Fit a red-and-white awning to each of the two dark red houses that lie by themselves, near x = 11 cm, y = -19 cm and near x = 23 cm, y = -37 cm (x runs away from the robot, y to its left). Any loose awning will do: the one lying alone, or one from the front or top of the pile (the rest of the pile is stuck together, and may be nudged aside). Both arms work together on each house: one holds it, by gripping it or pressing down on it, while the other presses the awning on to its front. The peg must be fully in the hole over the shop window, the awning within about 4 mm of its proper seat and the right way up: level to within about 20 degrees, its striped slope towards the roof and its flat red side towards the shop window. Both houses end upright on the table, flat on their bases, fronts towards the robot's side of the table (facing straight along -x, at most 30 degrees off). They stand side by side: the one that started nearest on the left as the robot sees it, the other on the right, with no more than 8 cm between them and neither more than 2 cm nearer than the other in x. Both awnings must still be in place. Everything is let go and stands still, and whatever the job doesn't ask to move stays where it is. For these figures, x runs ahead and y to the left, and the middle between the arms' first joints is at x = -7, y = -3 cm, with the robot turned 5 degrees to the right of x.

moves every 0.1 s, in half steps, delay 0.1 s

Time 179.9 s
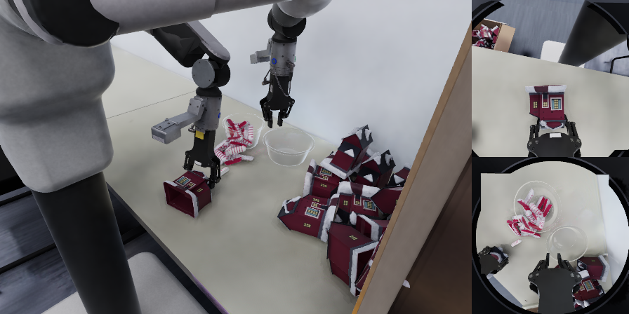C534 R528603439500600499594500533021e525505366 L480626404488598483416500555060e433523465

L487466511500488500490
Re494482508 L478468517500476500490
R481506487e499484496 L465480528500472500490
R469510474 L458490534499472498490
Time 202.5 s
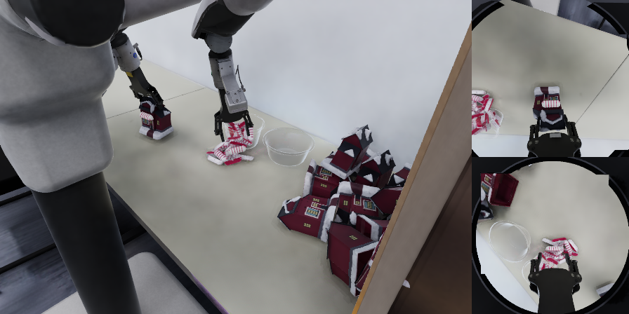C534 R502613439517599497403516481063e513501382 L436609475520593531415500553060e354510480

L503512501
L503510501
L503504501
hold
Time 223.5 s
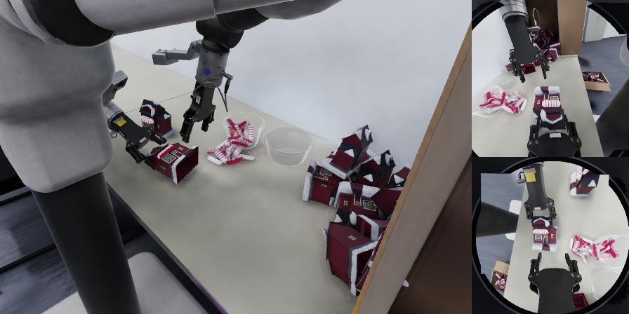C534 R481597417480598509557504582063e530501346 L453616419574553459444516419060e342534468

R561480520496514493500 L503470528532522509490
R557482515496512493500 L503470528530522509490
R553488508495512491500 L504472532530522507490
R547490504495512491500 L504472532530522507490
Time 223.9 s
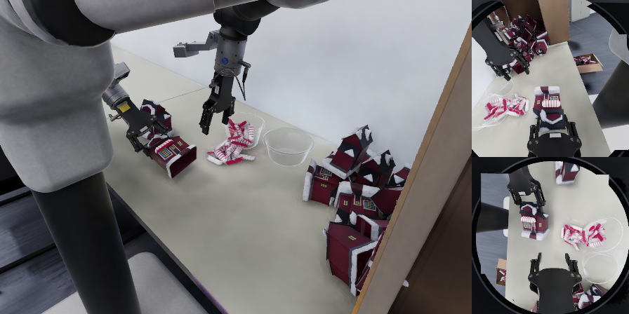C534 R492594419486599508564503576063e530498346 L452612424563567461430527434060e342529470

R542492501496512493500 L505474534530522509490
R542494499496512493500 L507474536532522507490
R541494497494512494500 L510476537532522507490
R541494497494512494500 L510478532530524507490
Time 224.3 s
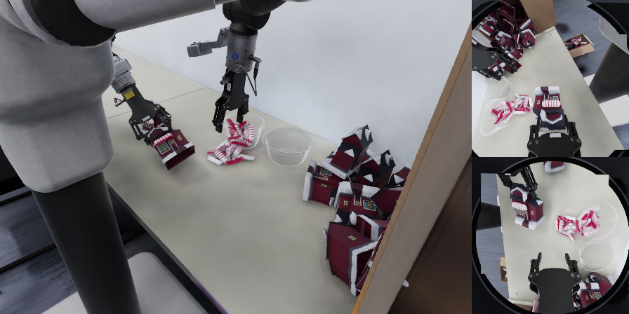C534 R500593419491600504571503571063e529496346 L451609431551580467418533453060e344527472

R537494499496512493500 L513478534530524507490
R535496497496512493500e494478508 L513480536530522507490
R531496499496512493500e492474513 L515480535530522507490
R532494502495512491500 L517482532530522507490
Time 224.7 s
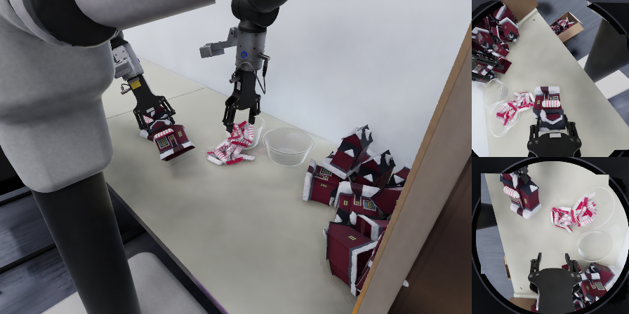C534 R506593418496600501577502564063e529494346 L452606439540589477409534475060e349529474

R526494502495512491500 L519484532530522507490
R520496502495512491500 L516490531530522509490e545520515
R509498503498506494500 L515494529528524510490e547518515
R501498504e490476514 L517492528528524508490
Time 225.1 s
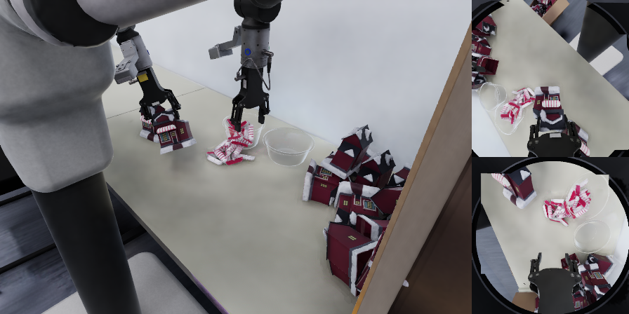C534 R510592418501600498581500558063e528491348 L455604445531595491405531498060e357532478

Re487470512 L517494528530522509490
R508496504 L514498523528522510490
R503498503 L514502519528524510490
L512504519529524512490e561476520
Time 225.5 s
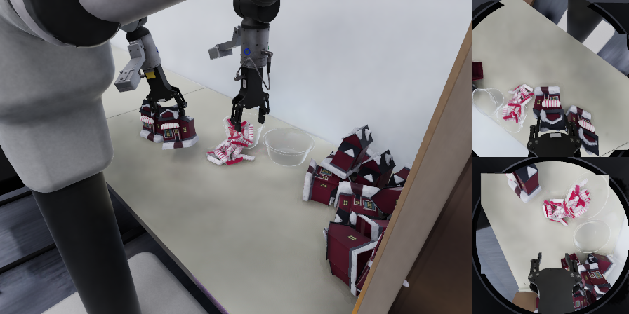C534 R510592418502600498581500559063e526488350 L457604451524597508404522519060e368532481

Re492482509 L511504513528524510490e566464521
Re490480509 L510504520532524509490
R505498503 L507512515529522512490
L505516509525518511490e573450512
